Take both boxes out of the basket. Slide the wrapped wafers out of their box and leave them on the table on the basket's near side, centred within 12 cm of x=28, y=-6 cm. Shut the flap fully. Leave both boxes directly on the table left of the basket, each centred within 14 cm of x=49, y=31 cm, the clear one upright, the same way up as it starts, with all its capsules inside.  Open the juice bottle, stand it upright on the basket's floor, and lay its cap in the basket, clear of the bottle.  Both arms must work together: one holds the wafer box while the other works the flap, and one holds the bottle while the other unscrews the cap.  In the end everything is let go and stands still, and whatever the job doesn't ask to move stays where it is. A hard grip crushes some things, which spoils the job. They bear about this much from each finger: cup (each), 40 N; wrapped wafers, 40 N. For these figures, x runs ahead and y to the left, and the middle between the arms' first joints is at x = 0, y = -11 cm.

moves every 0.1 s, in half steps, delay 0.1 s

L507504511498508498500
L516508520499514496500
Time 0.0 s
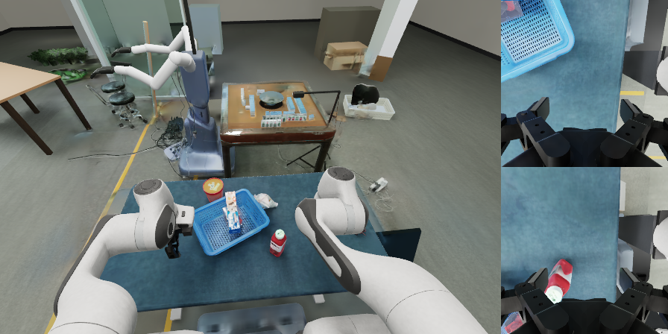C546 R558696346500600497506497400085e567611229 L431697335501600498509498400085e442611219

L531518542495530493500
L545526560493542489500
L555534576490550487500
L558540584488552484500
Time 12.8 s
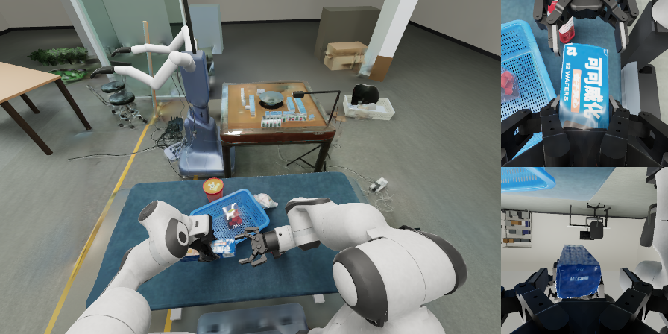C546 R482708335403510478522505403085e562604283 L465707335547588504509500400050e441611219

R494506501
R496504501
hold
hold
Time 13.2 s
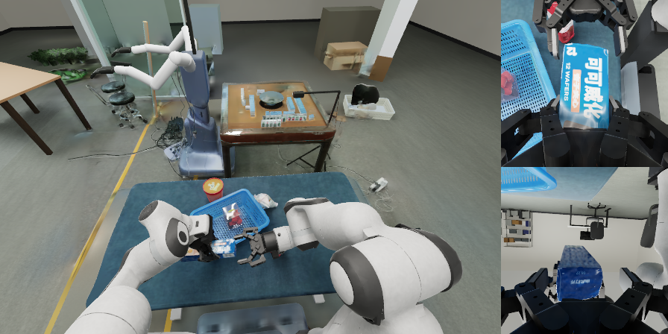C546 R481709336403510479522506403085e561604283 L465707335547588504509500400050e441610220

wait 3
R503498492
R504500486
R505500480500502500500
R505500474
R508500473
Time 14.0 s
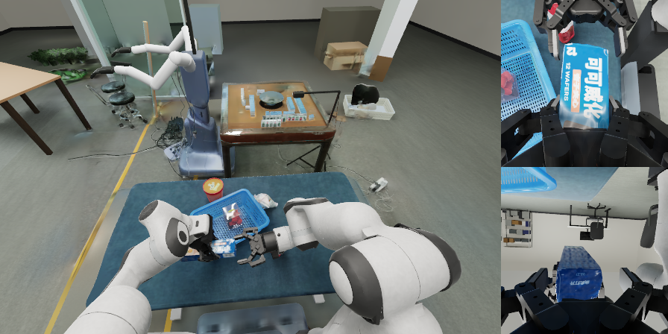C546 R481710335403510478522506403085e561604283 L465707335547588504509500400050e441610220

R508498471500504500500
R508494471
R507492477
R507490481
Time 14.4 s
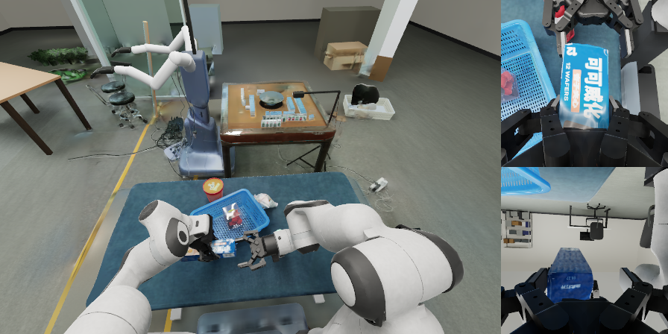C546 R481711333403511479522505403085e562604283 L466707335547588504509499400050e441610220

R504490482
R504490482
R504490482
R504490482
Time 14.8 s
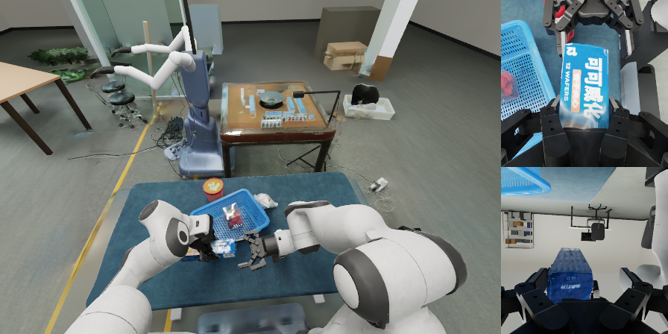C546 R481711333403511480521505402085e563604282 L466707335547588504509499400050e441610220

R504490482
R504490484 L496498501
R502490486 L496498503
R502490488 L493498505
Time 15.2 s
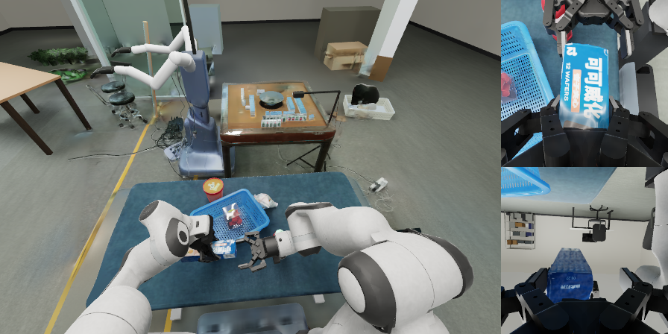C546 R482711332403512481520505402085e564604280 L466707334548588503508499400050e441610220

R501492490 L493500505
R503492490 L493500507
R507492491 L493500507
R511492491 L493500507
R517492492 L493500507
R521490493 L493500507
R525492491 L493500507
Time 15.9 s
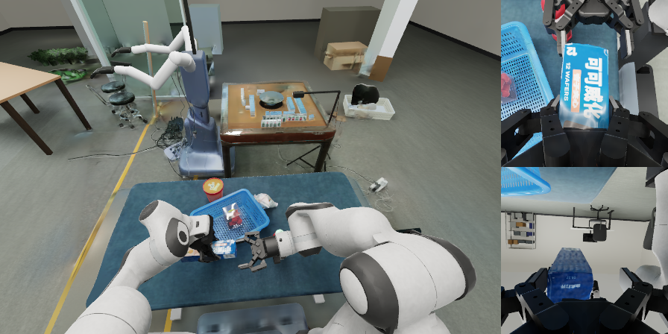C546 R482710332402512481519506402085e565604280 L466707334548588503508499400050e441610219

R527492491 L493500507
R531494492 L493500505
R531494492 L493500505
R529494492 L496502503
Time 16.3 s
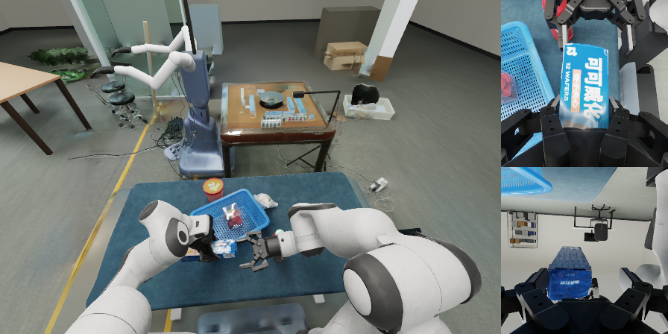C546 R484710332402511482518506402085e566603279 L466707335548588503508499400050e441610219

R524496489 L496502503
R518498488
R516500486498494500500
R514500486498494500500
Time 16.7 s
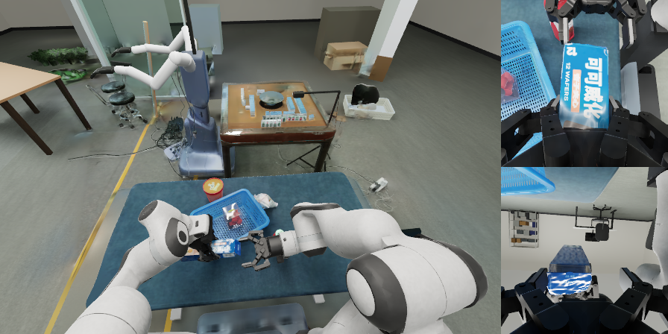C546 R485709333402511483518507402085e567603278 L466707335548588504509500400050e441610219

R514500486498494500500
R512500485498494500500
R510502487496494499500
R508502487496494499500
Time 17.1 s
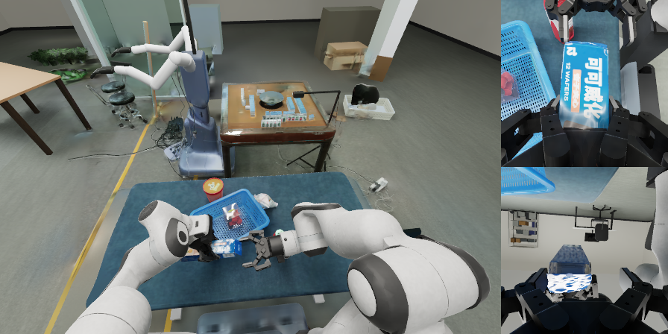C546 R486709333402511483518507402085e568603278 L466707335547588504509500400050e441610219

R514496486496500501500
R520490486498506502500
R524478487498508502500
R524470487498508502500
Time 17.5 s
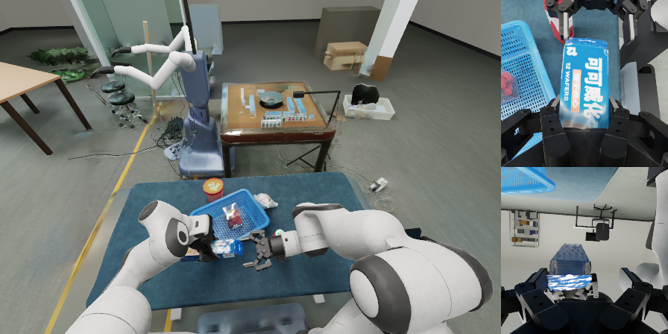C546 R487708333402511484517507402085e569603276 L466707335547588504509500400050e441610219

R518462486498506500500
R510458485
R502458484
R494458483
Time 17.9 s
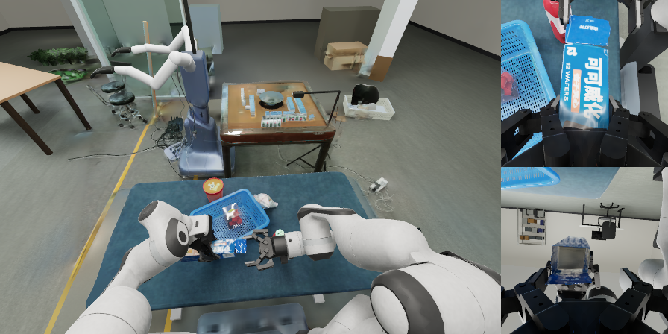C546 R489703333401510489512508401085e575603270 L466707335547588504509500400050e441610219

R484464482496496498500
R476468481496496498500
R472478482496496498500
R470484482496496498500
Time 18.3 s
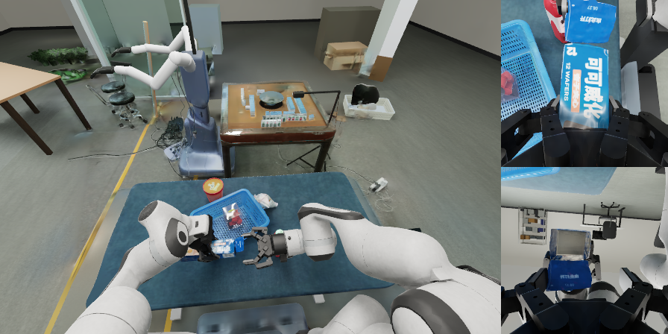C546 R487698332401510489512509401085e580604264 L465707335547588504509500400050e441610219

R470488482494498499500
R472492484494498499500
R470496484494496499500
R468498484494496499500
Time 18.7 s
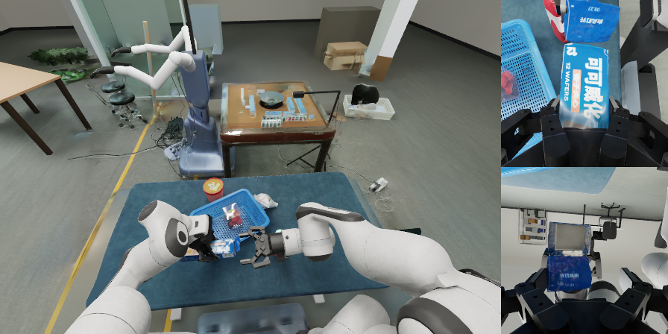C546 R485696332401510489512509401085e581604262 L465707335547588504509500400050e441610219

R466500483494496499500
R468500484496496499500 L504498501
R474502485496496498500 L504498501
R478504485496496498500 L506498501
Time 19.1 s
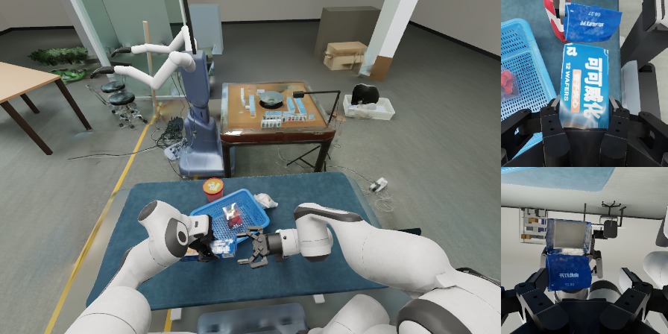C546 R483696331401510490511508401085e581604262 L465707335547588504509500400050e441610219

R482504486496494498500 L506498501
R482504486496494498500 L506498501
R482504486496494498500 L506498501
R482504486496494498500 L506498501
R482504486496494498500 L506498501
R482504486496494498500 L506498501
R482504498496494498500 L506498501
R481502510496494498500 L506498501
R497500524496494498500 L506498501
R515498538496496498500 L506498501
R546498536495496493500 L508498497
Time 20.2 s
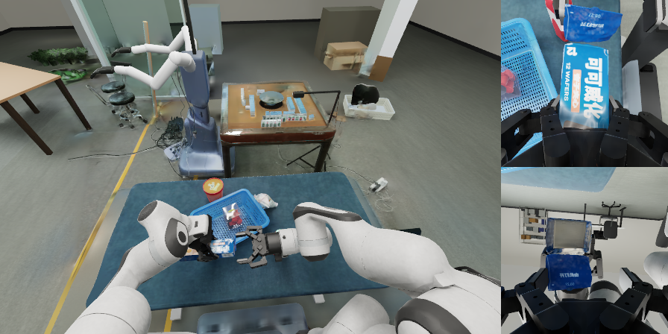C546 R483696332401510489511509401085e580604262 L464707335546588505510501400050e441610219

R574498534495496491500 L509498495
R595494532493498489500 L509500493
R603492527495502479500 L513508492498502500490
R604492521496504471500 L517518490498502502490
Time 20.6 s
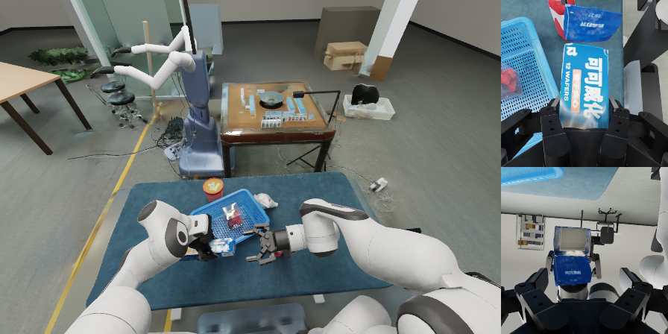C546 R492697335402516487514508401085e582604260 L464707336546588506511501401050e441610220

R588490517498504471500 L517524490498502504490
R585494515498506467500 L526550487496502512490
R581502510497506463500 L532574486498502518490
R574506507497506463500 L534580484497502520490
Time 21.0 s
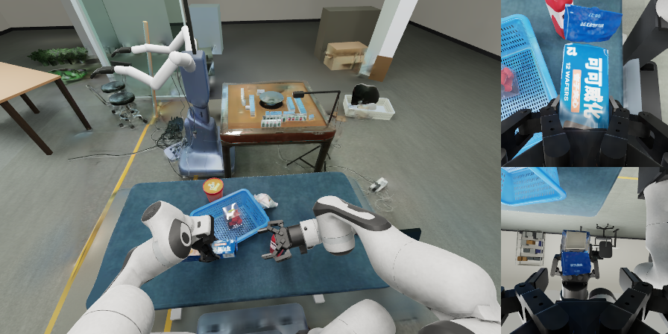C546 R504697336404526488515506401085e585606251 L465709335545589505510500401050e441610220

R571506509497506463500 L537590483497502522490e521484541
R571508509499508464500 L535594482497500524490e524482551
R575510510497508461500 L532600484497500526490
R557506511498508471500 L524578487497500520490
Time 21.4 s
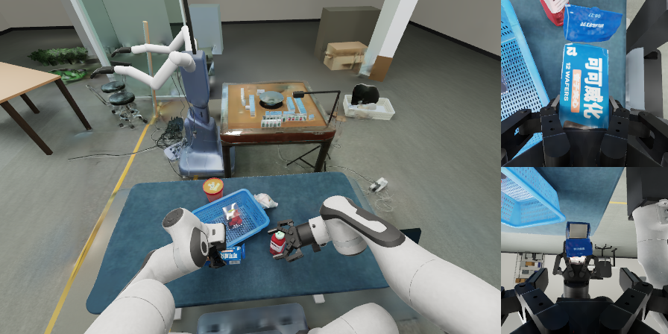C546 R516698336411544488515504401085e586609241 L471722334533594503510500400050e444608226

R557506511498508471500 L524580487497502520490
R561508512498508469500 L526584487497500520490
R571510511497508463500 L530594486497500524490
R557504513498508471500e469502478 L524576485498502518490
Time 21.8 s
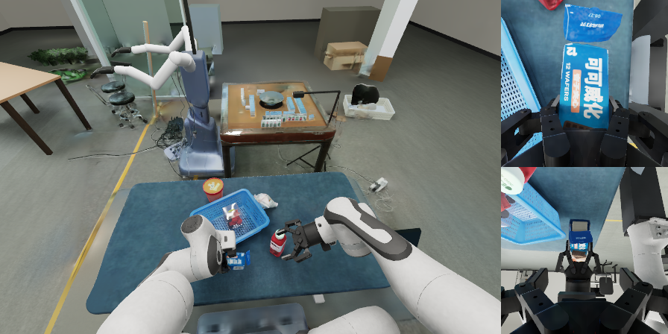C546 R524700336417555490514503401085e584611235 L474733333523597503510500401050e447605235

R549500514497508475500e470500484 L526580485495502520490
R542498516497506479500 L524584487497502524490
R537500513496504481500 L522576489497502522490
R527496512496504487500 L521554493496502528490
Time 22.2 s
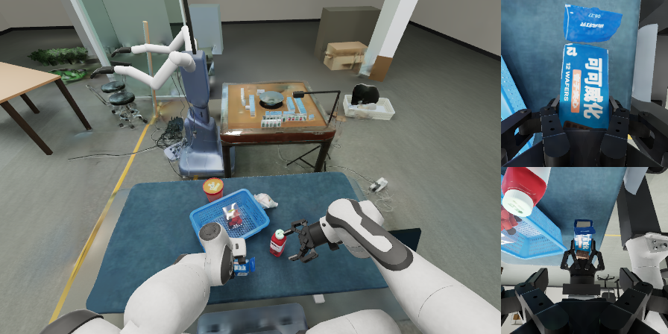C546 R530701336423563492513503401085e581612231 L478742331515599502511500401050e449603245

R519494512495504491500 L518530498494502531490
R513492512495504493500 L511494506495500538490
R513492512495504493500 L505468507495500540490
R513494512495504493500 L489456505496500534490
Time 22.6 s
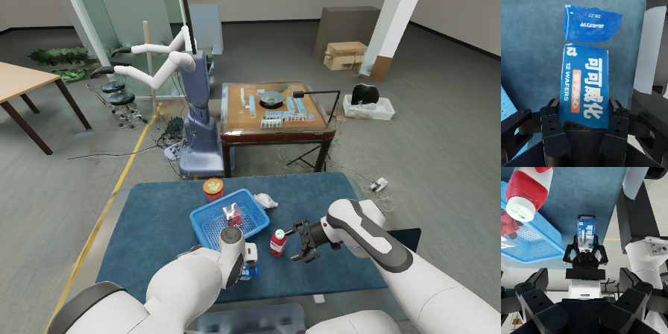C546 R531701336425566492512503401085e580612230 L481748329497600499510499400050e453603253

R513494512495504493500 L475452503498500528490
R511494511495502495500 L464454499499500522490
R507496507 L460460497499500520490
R504498502 L464466495500500518490
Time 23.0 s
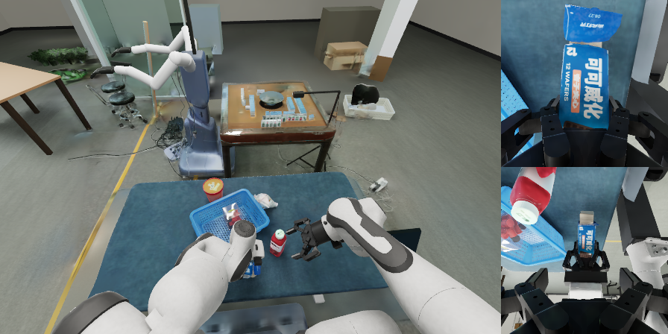C546 R533700337426567493511501401085e579612230 L482742330487599497510498401050e455604249

Re485492510 L468470496500502516490
Re485492510 L470474496500502514490
L472474496500502514490
L472474496500502514490
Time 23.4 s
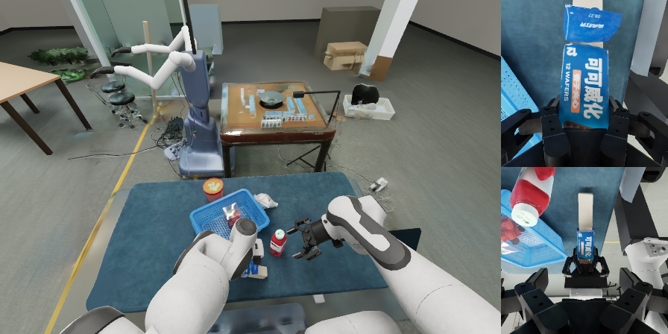C546 R533700337427568492511499401085e578611231 L480739330483599497510499401050e456604245

R496498501 L474478497500502514490
R496498501 L476484495498502512490
R496498501 L478488495499500510490
R496498501 L480492495499500508490
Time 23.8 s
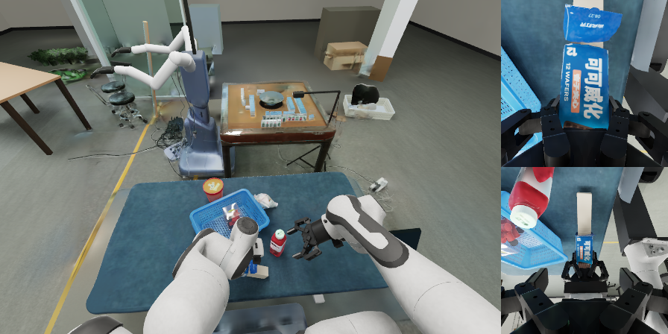C546 R534701337428568491511498401085e578610232 L478737330481598497510499401050e456605242

R496498501 L482494496499500508490
L482494496499500508490
L484494496499500508490
L490496499
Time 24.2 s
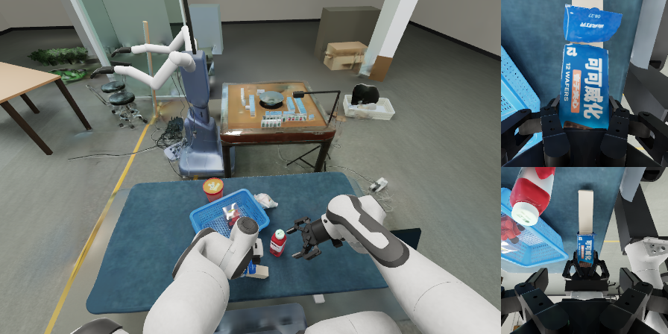C546 R533700337427567491511500401085e578610232 L477736329479598497510499401050e456605241

L494498499
hold
hold
hold
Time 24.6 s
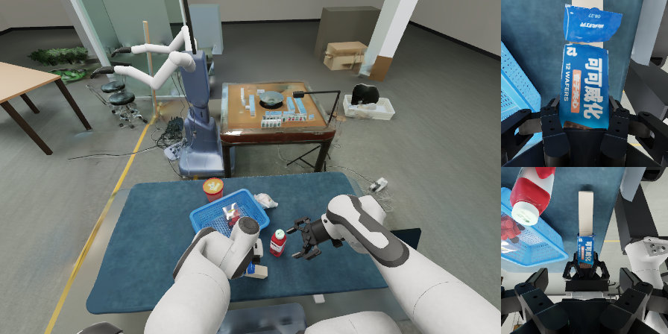C546 R533700338427567491511500401085e577610232 L476736329477597497510499401050e457605240

hold
L490506497501500492490
L480510497502500486490
R486502498500502500460 L456520494502502472490
R474502497500502500460 L439530490505502460490
R448504495500502502460 L429534489507504459490
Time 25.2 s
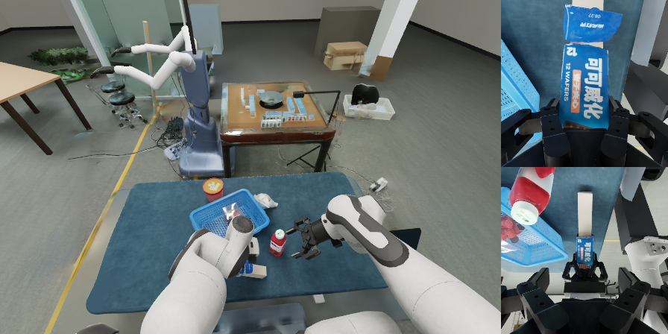C546 R532700337426567491511499401078e577610232 L473737329482598496511498401050e456605240

R426506496502502502460 L429534487509504463490
R426506498502502502460 L447526487510504471490
R415508499502502502460 L455522490509504477490
R411506499500502502460 L459520493509504479490
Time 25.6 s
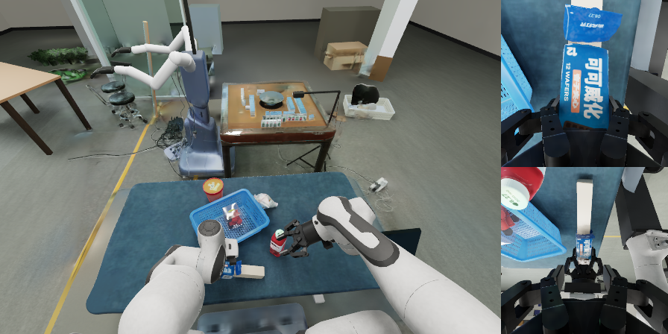C546 R523701336424565490512500401043e577610233 L461741328498600496512497401050e451604240

R405508500500504502461 L456520494509504481490
R401508499500504502470 L452520494508504485490
R399510499498504502479e504488533 L448520493508504487490
R399510499498504502487e499486538 L448518493507504489490
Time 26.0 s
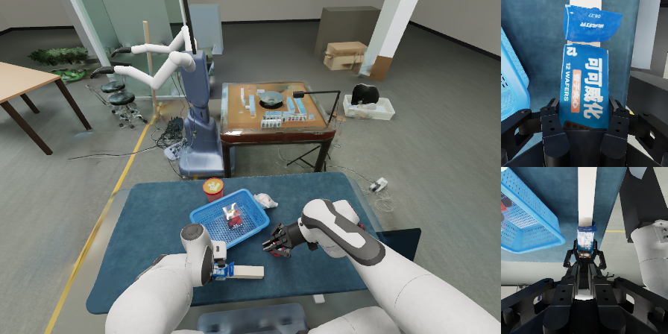C546 R509701335422562490513501401008e579609235 L454744327505600497511497401050e450604241

R399512499 L442516495507502491490
R401510501498504502500 L438514496507502495490
R403508504 L438512494506502497490
R427504507 L454506494506502497490
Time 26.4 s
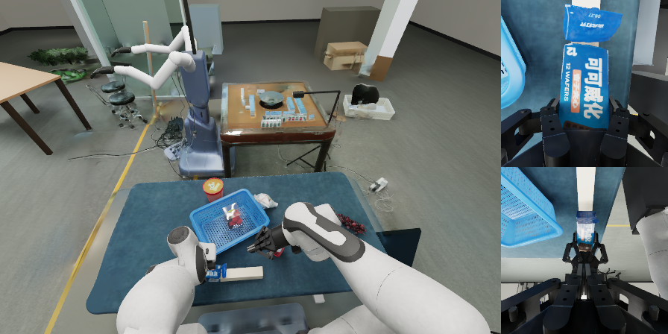C546 R496702334421560490512500401001e578608239 L448746326509600498511497401050e454604242

R436504510502502500499 L467504494504504497490
R442502513 L476502495504504497490e511504495
R446502513 L480500495504504497490
R448502509502500500499 L484500496
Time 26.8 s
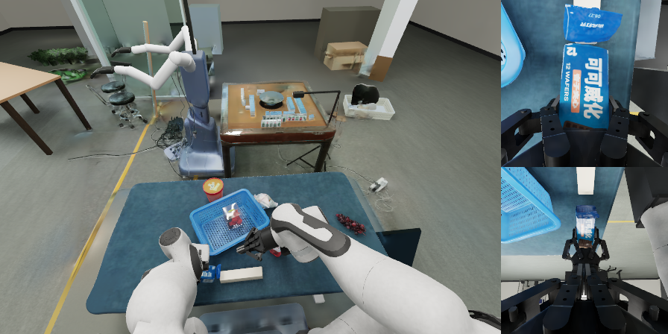C546 R486703333420559490511499401001e576606245 L441747326509600499510498401050e458605244

R454502510 L486500496
R462500511 L487502494
R472500511 L489502494
R474500511 L491502495
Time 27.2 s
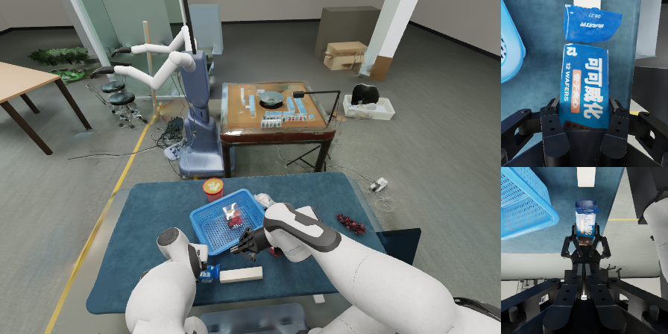C546 R480703333419558490512498401001e574605248 L440747326509600499510498401050e458605244

R473498509 L495502495
R471498508504502501499 L497500496
R469498508 L497500496
R475500507 L496500498
